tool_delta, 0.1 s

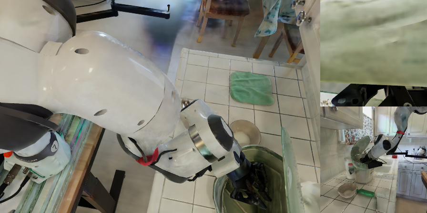R 290 658 120, 63 51 -58, 69 -3 72, 23. Camera 831, 0 83 56, 100 0 0

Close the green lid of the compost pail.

R489501481500500500499
